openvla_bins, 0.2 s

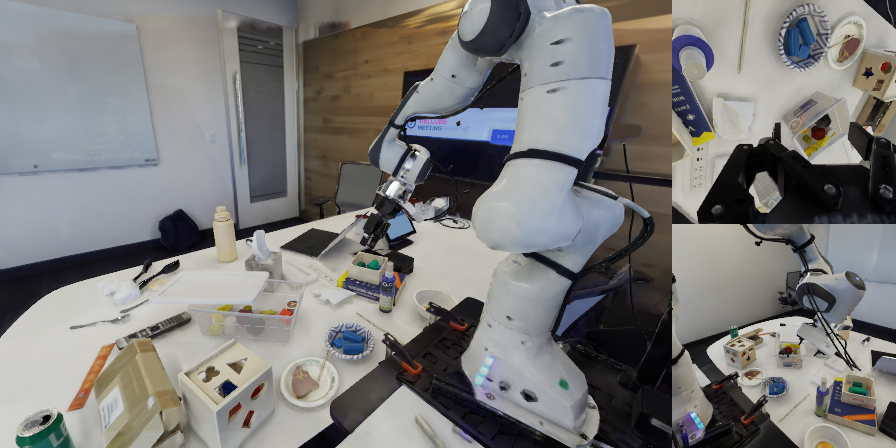R 100 70 937, -47 88 5, -44 -18 -88, 73. Camera 658, 3 -94 -34

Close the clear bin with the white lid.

108 132 127 119 141 139 200
